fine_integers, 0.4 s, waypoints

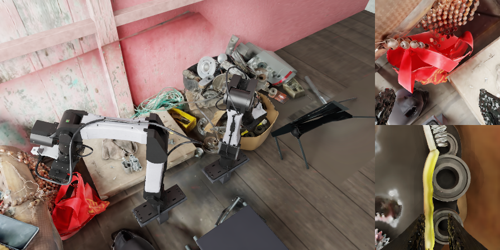R 110 -426 -4, -5 -41 -91, -100 4 4, 27. L 171 413 254, 21 26 -94, 76 -65 -1, 93. Camera -499 377 1064, 56 -38 -74, -56 -83 0
10999,-42568,-353,19382,-20031,3775,2704,17106,41322,25414,-26856,-12378,-4605,9296

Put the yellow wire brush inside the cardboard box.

10839,-41735,647,19705,-20141,3284,2852,17094,41283,25312,-26842,-12436,-4567,9400
